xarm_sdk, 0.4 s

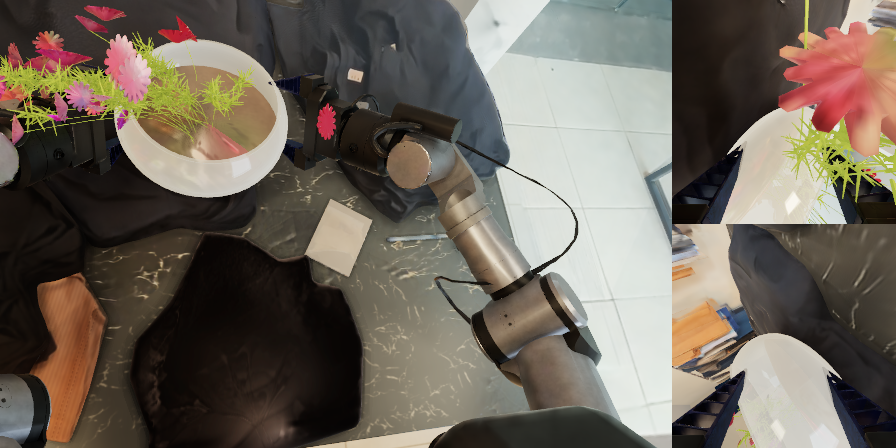R 658 21 130, 63 59 -50, -60 -5 -80, 89. L 644 252 131, 69 -53 -50, 60 2 80, 87. Camera 161 196 851, 35 -31 -88, -12 -95 29
right.set_servo_cartesian([657.8, 21.5, 129.8, -122.2, 18.8, -58.2])
right.set_gripper_position(728)
left.set_servo_cartesian([644.4, 251.8, 131.2, 121.8, 19.2, 64.3])
left.set_gripper_position(717)

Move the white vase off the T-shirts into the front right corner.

right.set_servo_cartesian([648.5, 24.0, 147.6, -119.9, 20.0, -57.7])
right.set_gripper_position(701)
left.set_servo_cartesian([636.9, 238.2, 147.6, 119.4, 20.1, 63.3])
left.set_gripper_position(695)
